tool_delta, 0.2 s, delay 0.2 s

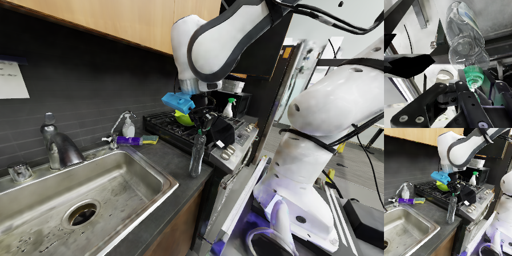R 65 192 454, 30 93 21, -59 0 81, 27. Camera 382, 5 38 92, 99 -13 0

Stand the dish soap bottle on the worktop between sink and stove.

R499503502500499501543
